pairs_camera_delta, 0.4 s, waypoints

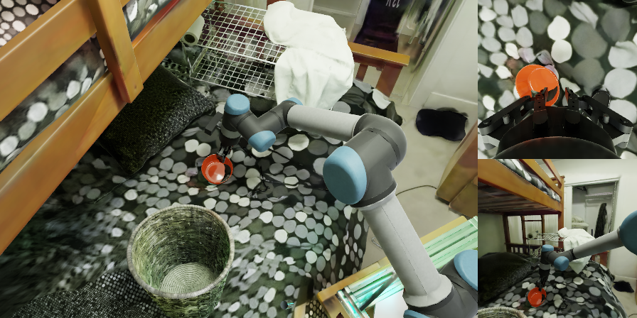R -52 -16 1401, -17 54 82, 45 -70 55, 39. Camera 1193, 0 -59 -81

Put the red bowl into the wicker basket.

position x=-2 y=+7 z=+18 rotation rx=+0.5 ry=+0.0 rz=+0.0 grip=-9
